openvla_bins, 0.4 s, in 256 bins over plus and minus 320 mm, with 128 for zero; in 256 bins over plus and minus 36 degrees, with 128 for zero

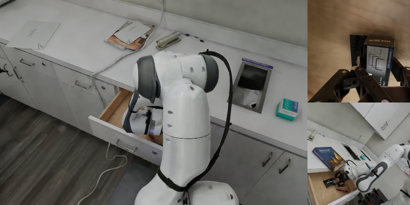R -18 85 1233, -9 31 95, -36 88 -32, 46. Camera 860, 1 -65 -76

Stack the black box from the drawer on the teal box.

128 128 127 128 128 128 16
